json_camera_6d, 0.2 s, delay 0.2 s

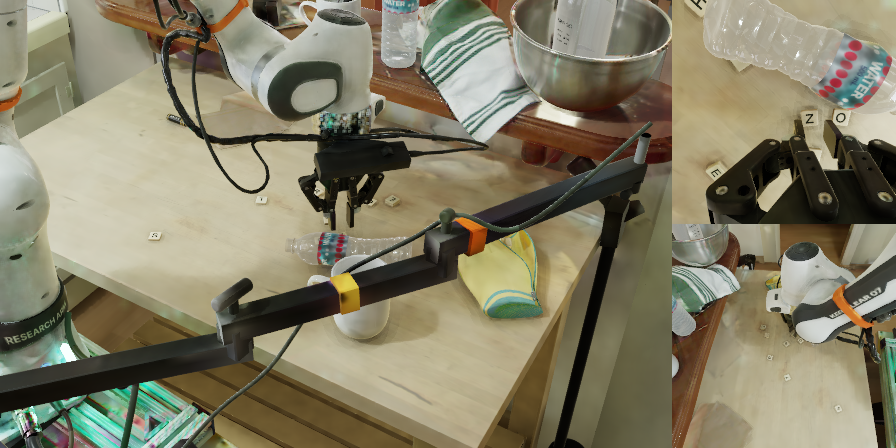R 8 -7 1301, 0 80 60, -97 16 -21, 27. Camera 811, 0 -80 -60
{"arm": {"position": [0.008, -0.007, 1.301], "rotation": [0.262, 0.577, -0.774, -0.965, 0.159, -0.208], "gripper": 0.027}}

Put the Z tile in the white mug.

{"arm": {"position": [0.008, -0.008, 1.303], "rotation": [0.265, 0.582, -0.769, -0.964, 0.162, -0.210], "gripper": 0.027}}
